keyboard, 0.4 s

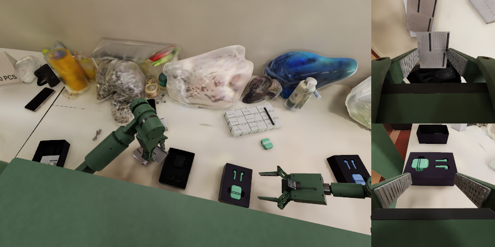R 299 751 166, -74 64 19, 25 0 97, 85. L -129 756 309, 2 100 -2, 57 0 82, 63. Base. Head 12 58. Camera 828, 0 85 53, 100 0 0

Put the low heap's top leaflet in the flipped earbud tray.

L> d56 r10 s20 q11 x4
